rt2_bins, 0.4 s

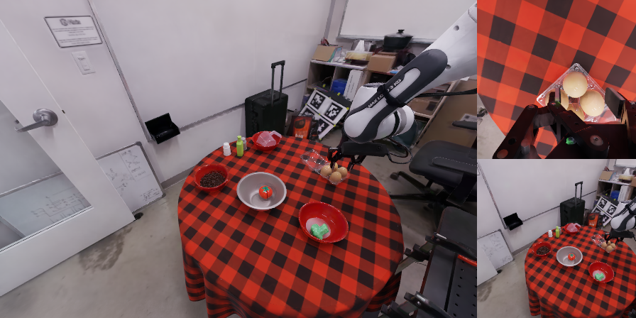R 515 -257 102, 2 0 -100, 81 58 1, 58. Camera 359 437 644, 59 -51 -63, -68 -73 -5

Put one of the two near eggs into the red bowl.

0 128 126 127 128 128 129 76
